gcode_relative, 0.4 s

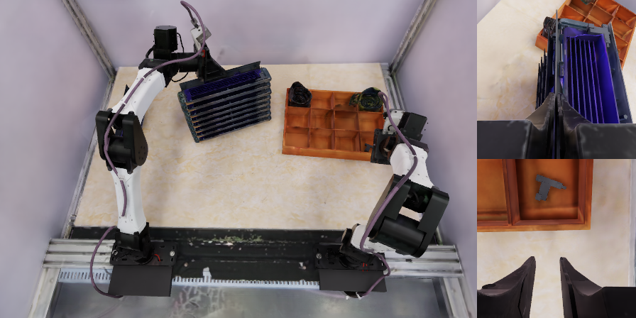R 296 -417 82, 56 -7 -82, -12 -99 0, 26. L 522 67 233, 28 -93 -25, -89 -34 29, 4. Camera -184 -40 956, 48 6 -88, 3 -100 -6

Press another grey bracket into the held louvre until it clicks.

T1 G91 G1 X0.0 Y0.0 Z0.0 A0.0 B0.0 C0.0 S26.0
T2 G91 G1 X0.2 Y-0.1 Z-1.5 A0.0 B0.0 C0.0 S0.0
